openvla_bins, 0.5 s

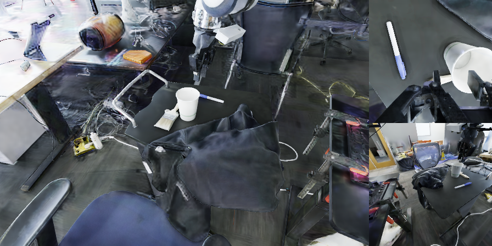R 57 -172 732, -7 78 62, -58 47 -67, 42. Camera 547, -2 -72 -69

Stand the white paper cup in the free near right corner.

123 131 134 127 129 128 122
